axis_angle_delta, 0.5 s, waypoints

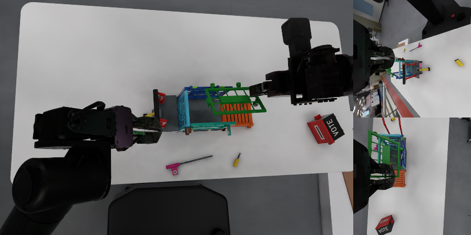R 474 -149 205, 13 0 -99, 7 -100 1, 7. L 364 127 238, 3 -71 -71, 100 4 0, 0. Camera 300 194 843, 15 -18 -97, -3 -98 18

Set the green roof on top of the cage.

right position: -0.4 1.5 -0.7; rotation: 0.09 0.91 -0.41 1.9; gripper: 0.0
left position: 0.0 0.0 0.0; rotation: -0.25 0.95 -0.20 0.1
